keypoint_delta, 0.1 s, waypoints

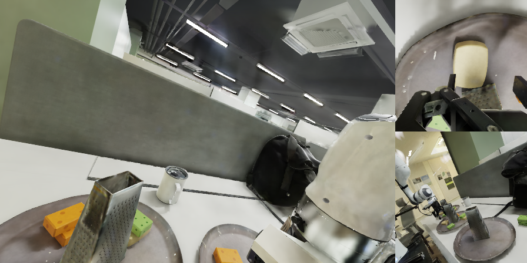R 249 272 215, 10 99 13, -70 -2 71, 75. Camera 346, 6 16 99, 93 -36 0

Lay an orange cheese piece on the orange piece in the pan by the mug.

R513428496499497498508501494
